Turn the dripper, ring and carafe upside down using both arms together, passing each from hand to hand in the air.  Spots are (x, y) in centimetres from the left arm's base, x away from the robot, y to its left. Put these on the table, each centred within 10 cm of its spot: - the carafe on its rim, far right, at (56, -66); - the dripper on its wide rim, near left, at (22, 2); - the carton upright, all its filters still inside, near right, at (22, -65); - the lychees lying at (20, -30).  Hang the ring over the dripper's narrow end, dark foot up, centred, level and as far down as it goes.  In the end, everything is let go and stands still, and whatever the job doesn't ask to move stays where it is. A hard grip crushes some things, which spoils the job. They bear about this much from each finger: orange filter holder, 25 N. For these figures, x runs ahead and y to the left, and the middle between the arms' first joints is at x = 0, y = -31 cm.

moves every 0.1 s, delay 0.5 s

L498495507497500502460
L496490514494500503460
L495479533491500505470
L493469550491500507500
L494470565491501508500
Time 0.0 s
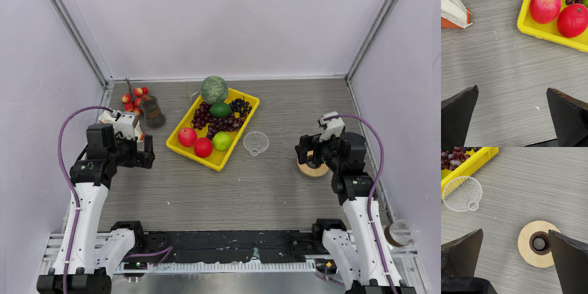C560 R568688361478542588597498525085 L431687355518566573598495480084

L495476569491502509500
L497487570491502509500
L498495572491503510500
L500510571490503510500
L501521570489503510500
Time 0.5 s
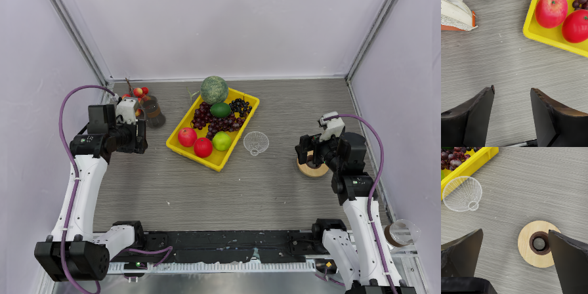C560 R568688361478542588597498525085 L429683369514577563598496482044

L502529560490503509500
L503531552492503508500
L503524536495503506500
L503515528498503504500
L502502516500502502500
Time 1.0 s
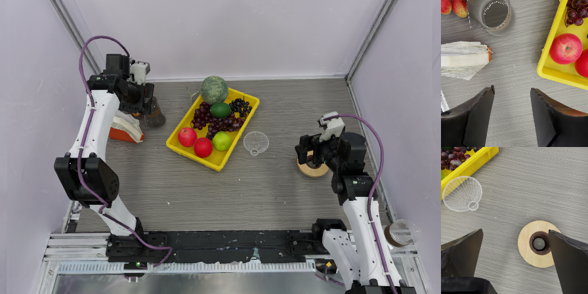C560 R568688361478542588597498525085 L429685400508586551598503480044

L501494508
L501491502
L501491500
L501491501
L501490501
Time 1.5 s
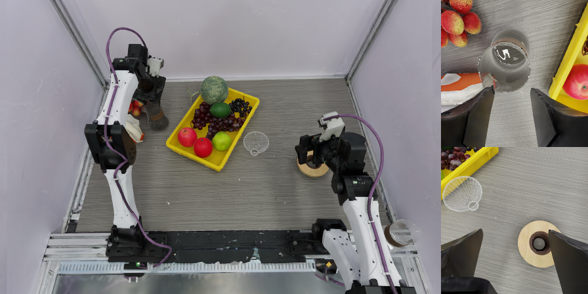C560 R568688361478542588597498525085 L431699417504590543597506477044

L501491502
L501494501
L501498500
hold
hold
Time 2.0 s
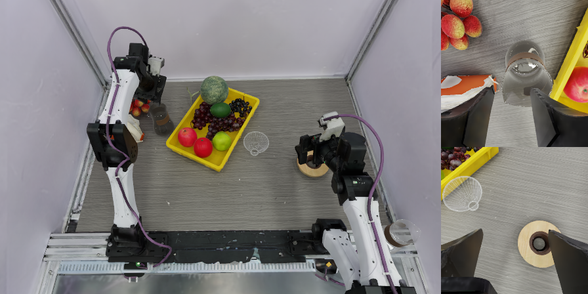C560 R568688361478542588597498525085 L431698417504590543597507476044

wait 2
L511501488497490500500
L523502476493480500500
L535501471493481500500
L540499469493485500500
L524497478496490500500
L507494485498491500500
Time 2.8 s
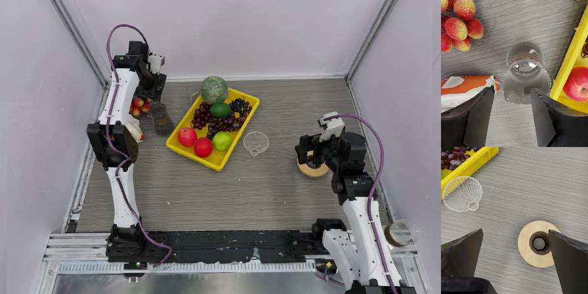C560 R568688361478542588597498525085 L431697417503590544597508476044

L496493491500493500500
L490492494501493500500
L491492495501495500500
L492492495501495499500
L493491496502496499500
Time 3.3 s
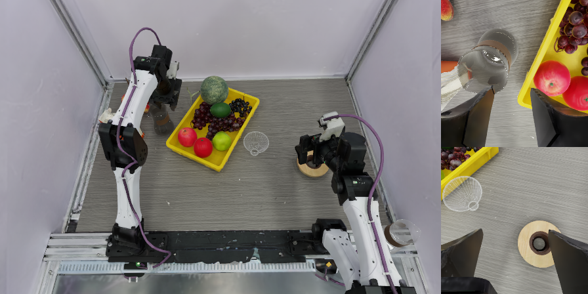C560 R568688361478542588597498525085 L446699410498593537599508485044

L496493497501497499500
L499496499
L501501501
L501503502
L502503502
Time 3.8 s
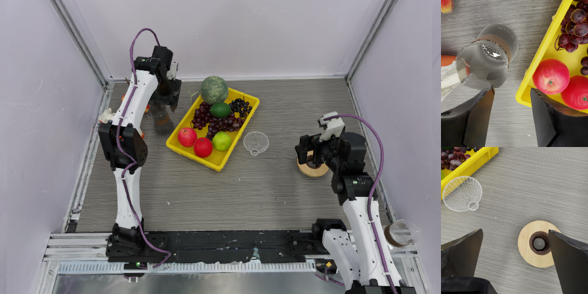C560 R568688361478542588597498525085 L444698409496593537599508490044

L501502502
L501502502
L501502502
L501503502
L501504502
L501505501
L501505501
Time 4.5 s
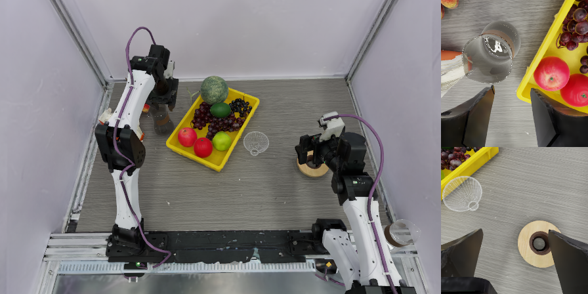C560 R568688361478542588597498525085 L443696408496593537599507492044

L501505500
L501504500
L501503500
L501502500
hold
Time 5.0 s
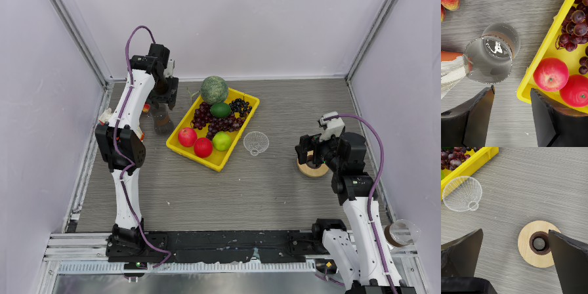C560 R568688361478542588597498525085 L443696409496592538599507492044

hold
hold
L499510506
L498520513
L497532517
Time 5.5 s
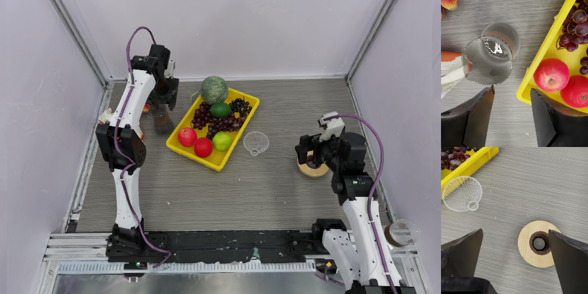C560 R568688361478542588597498525085 L443696409496593537599508492044

L496540518499500500500
L494539511498500501500
L494533506497500501500
L496520504
L497510504
L497505503
L497503502
L497503501501500500460
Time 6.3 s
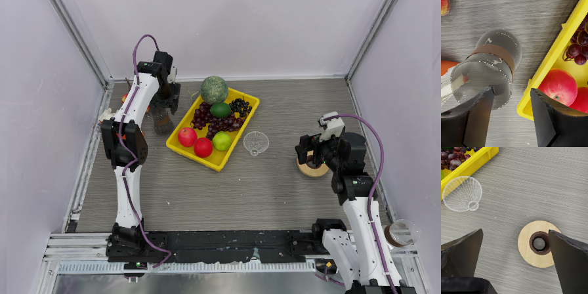C560 R568688361478542588597498525085 L443709412495594533599508492044

L497503501501500500460
L497502501500500500471
L498500500500500500495
L498500500500500500495
L498500500500500500495
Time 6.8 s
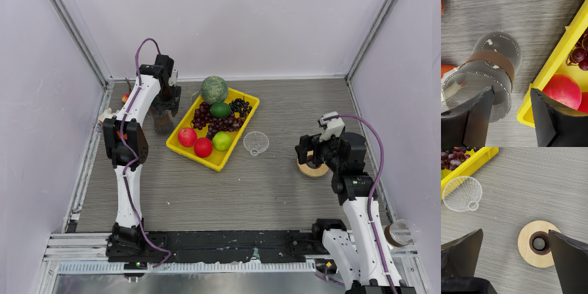C560 R568688361478542588597498525085 L443711412495594533599508492030

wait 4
R492493508502504511500 L498486495
R484486516504508522500 L497472490501500500495
R470481523504511535500 L497447487506499499495
R458479528504510543500 L498421484510499498495
R450479526503509549500 L507391491522495492495
R447476524502508552500 L516367500533492485495
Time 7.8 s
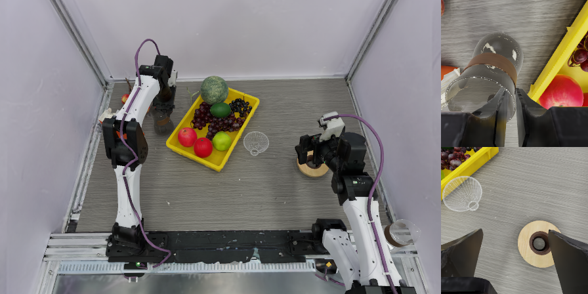C560 R568688361478542588597498525085 L442712413495594533599508492006

R446472518501507553500 L536376511538486473495
R446468515500505553500 L554395519538482463495
R448466509499504553500 L566423522532483456495
R450466505497502553500 L575443523527486452495
R452465499496501553500 L576448519523489449495
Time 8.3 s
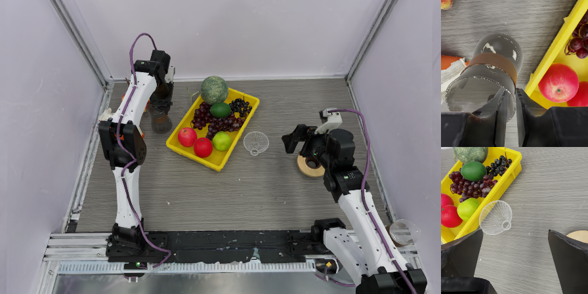C560 R553686367470532590590540515085 L442696411497592540600505494006

R454463496495500553500 L574439515524491447495
R458464492494498551500 L570426507525493445495
R461465489493496549500 L568414499526496443495
R463470498494496540500 L564413487525500443495
R462474507496495531500 L560417478523503443495
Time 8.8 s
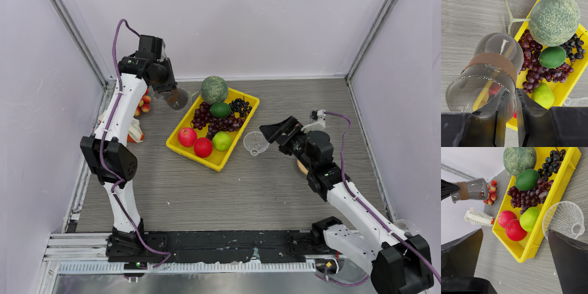C560 R532682370457519588555583508085 L459678414519573565593466512007

R469486518498497518500 L552428465519506445495
R475488523500499509500 L545435456517509447495
R484475517505500507500 L535442449514510452495
R490469510507500507500 L528445446513511457495
R494471503507500507500 L520452454512509467495
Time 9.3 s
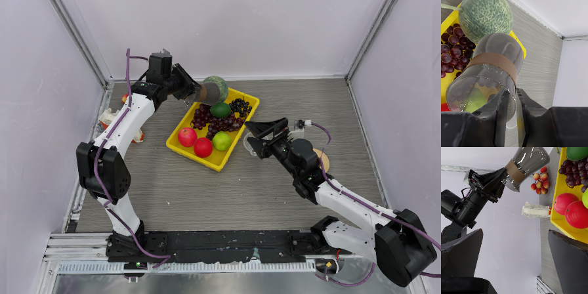C560 R515678367447508585511599497085 L479674411544549575561422515007

R495475501506500506500 L514459462511508476495
R495477501506500506500 L510456477511506482495
R495478501506499505500 L508455487512504487495
R496480501505499505500 L508453492512503489495
R498486501503500503500 L508454493512503490495
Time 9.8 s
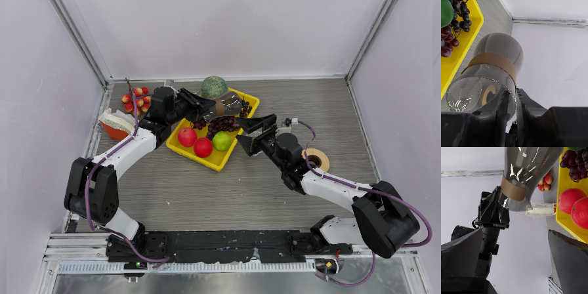C560 R510681373447511584508599492085 L489678393564527572523404516007

R498494500 L507456493512503491495
L507458493511503491495
R500502500 L506460494511503492495
R501502500 L504469496509502494495
R501502501 L502481499506501496495
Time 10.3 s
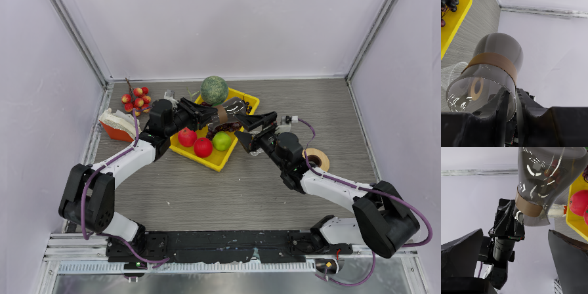C560 R509675374446503584503600498085 L490678389567522571516403516006

R501502501 L501491502503500499495
R501502501 L501497503
R501502501 L500500502
R501502500 L500500503
R501503500 L500500503
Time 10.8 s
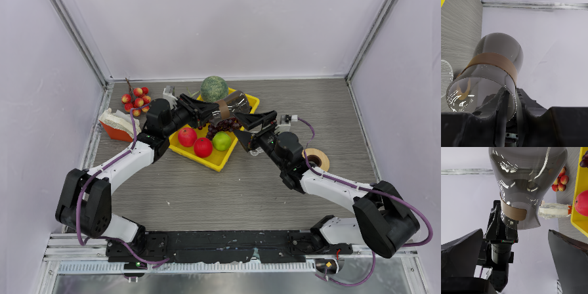C560 R509675373446503584502600498085 L492668387570511571508401507006

R501503500 L500500502
R501502500 L500502502
R501502500 L500504502
L500505501
L500505501
L500506501
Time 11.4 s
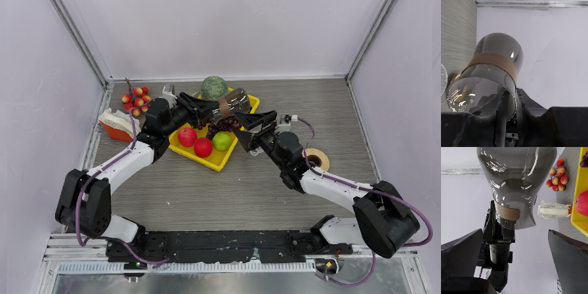C560 R509675373446503584502600498085 L492666387570509571507400505006

L500505501
L500504501
L500504501
L500503501
L500503501
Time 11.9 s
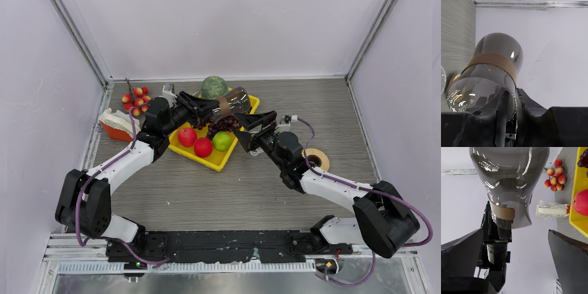C560 R509676373446504584503600497085 L492666387570509571508400505006

L500502501
hold
hold
hold
hold
hold
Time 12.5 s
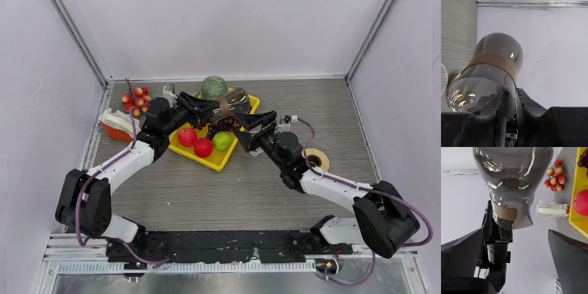C560 R509676373446504584503600497085 L492667387570510570508401506006

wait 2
R491496513500496502500
R482492525500493504500
R475493540500494504500
R473497545500495503500
R474499538500496502500
R476498532501497502500
R484497519502498502500
R491498510
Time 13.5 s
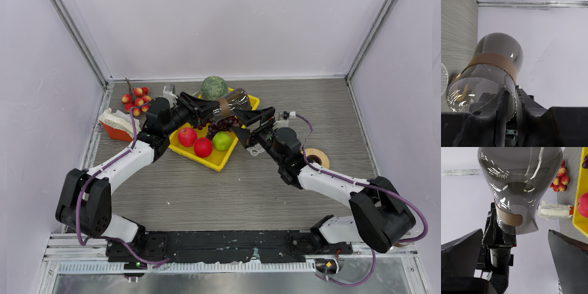C560 R506674380445504583501600496085 L492667387570510570508401506006

R496500503
R497498501
R497498501502498501460
R497498501502498501460
R497497501502498502460
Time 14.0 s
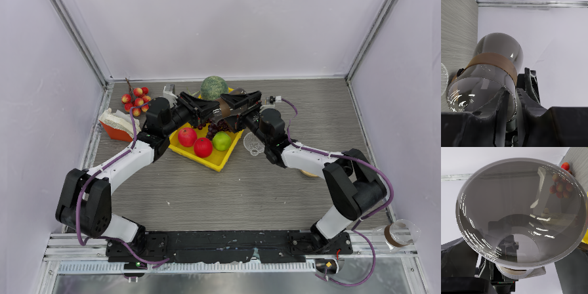C560 R498675392443505582501600495085 L492667387570510570508401506006

R497497500502499501460 L500502500
R498497500501499501460
R498497499
R499497500
R499497499
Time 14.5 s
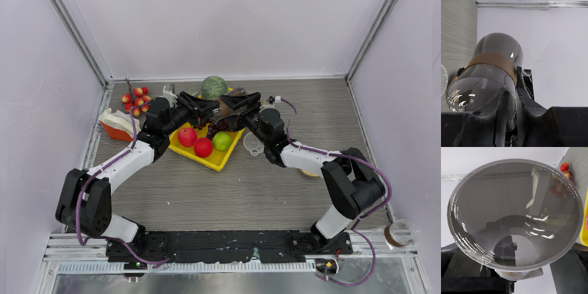C560 R498675392443505582501600495074 L492667387570509571509400505006

R499497500
R499497500
R500497500
R500497500
R500497500
R500497500
R500497500
R500497500
R500497500
R500497500
R500498500
R500498500
R501498500
R501498500
R501497500
R500498500
R500498500
R500498500
R500498500
R500498500
R500498500
R500498500
R499498498501499500490 L500501499499501500529
R498498497501498500490 L500501499499501500529
R511500505504498497490 L500501499500501500525
R525506514505500493490 L498502502
R544518532511507481490 L498502501
R558528547517514470490 L499503500502500502500
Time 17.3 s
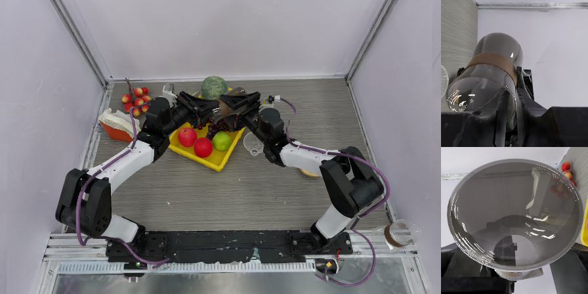C560 R498675392442504582500600495073 L492667387570509571508400505008

R562538553519517461490 L487507494500500504500
R561546553518518455490 L473511489498499505500
R563549549515518453490 L453518502493492511540
R567548547514518451490 L435522519490484516540
R574545544512518451490 L431524540487478522538
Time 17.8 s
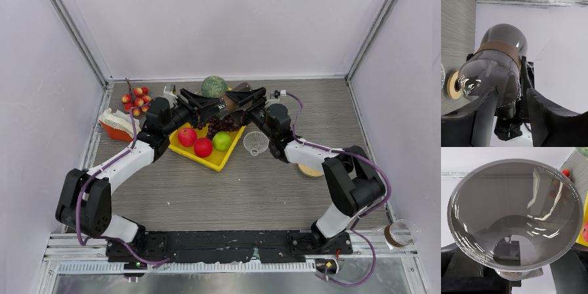C560 R508675400446501584510599504073 L492667386571510569506400507034

R580544542511519450490 L433524555484475526512
R585543537508518449490 L431524557482475528508
R588544533506518449490 L425533554479475530500
R591542527502517449490 L415541541475475531500
R594542523500517449490 L410542531473477532500
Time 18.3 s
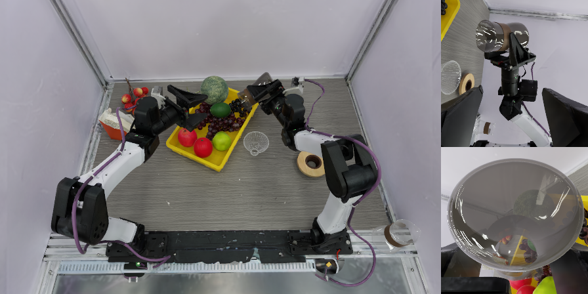C560 R532688419466507594559580516073 L477670390562522575514403518076

R590538516498516454490 L406540516471479533500
R585535512497515458490 L403538505469481533500
R563536506497512471490 L401536489466483532500
R543535504498508481490 L401535477464484531500
R522538500499505490490 L402533462461486529500
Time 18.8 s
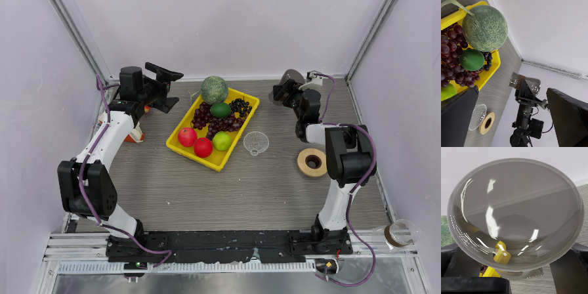C560 R564701432491511599594534505073 L452674414529551581531415543084

R511540499499503495490 L404531451459488528500
R505536497498502497490 L408526443459490526500
R504534494497502498490 L412522438460492524500
R503527493497502498490 L424526445465494519500
R503523492497502498490 L435530456469495515500
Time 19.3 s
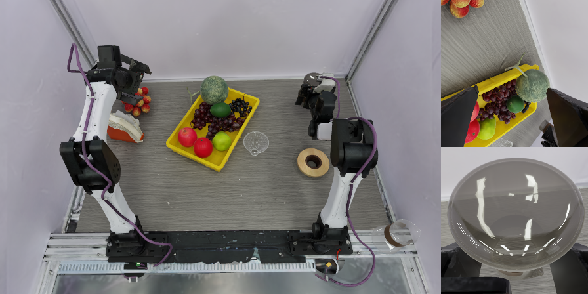C560 R588713436508513599600502492073 L418680419491577563539444573084

R503522491496502499490 L458536470476497509500
R504522491495502499490 L475537482482499505500
R504522490495502499514 L488527485487500504500
R503522490494502499511 L492515487491501504500
R502522490494502499511 L492509489493501504500
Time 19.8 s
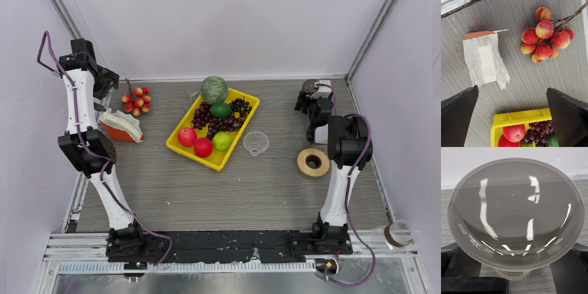C560 R588720437508512599600501492073 L388687408467589532537481591084

R502524490493502499500 L491507490494501505500
R502527489492502499500 L491506490494500505500
R502528489492502499500 L491506490494500505500
R502527489492502500500 L493503491496500504500
R502524491493501500500 L495502493497500503500
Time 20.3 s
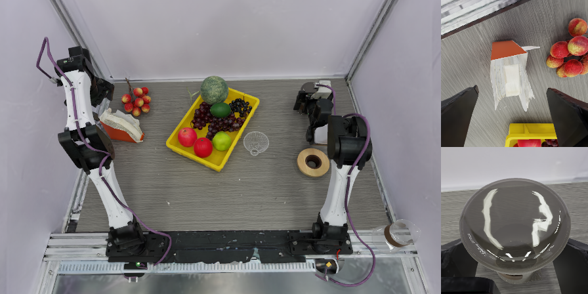C560 R588719437508510599600500492083 L384695406466591522536491593084

R501516495495501500500 L497500495
R500508498497500500500 L497494499
R499504499 L498493500
R500503499 L499493501
R500502499 L500493501
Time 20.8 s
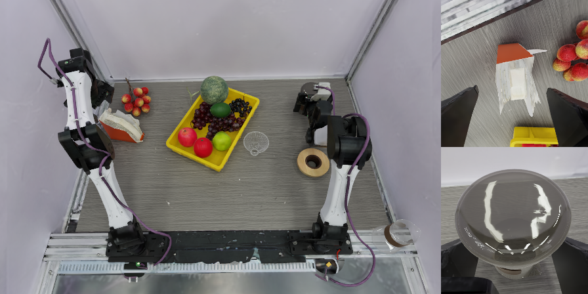C560 R589723435509513599600499491083 L382698404463591517536497593084

L500493501
L500493501
L500494501
L501494501
L501495501
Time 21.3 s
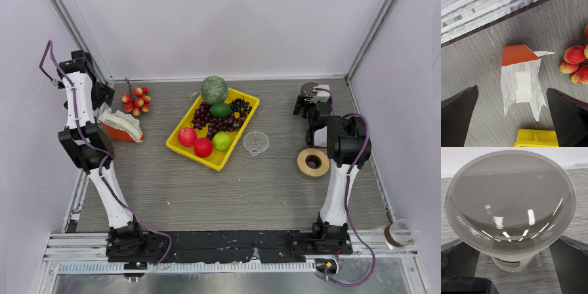C560 R589725434510516598600499490083 L381698403462591516537498593084

L501497501
hold
L501502501
L501502501
L501502501
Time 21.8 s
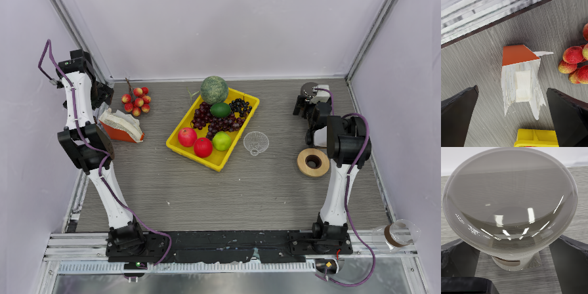C560 R589726434510516598600499490083 L381696403462591518536497593084

L501502501
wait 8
L504515507499498499500
L507528513499496498500
L505542516498496498500
L502557515496497498500
L502565506492498497500
L501562499490499497500
L501544499493499498500
L501528500495500499500
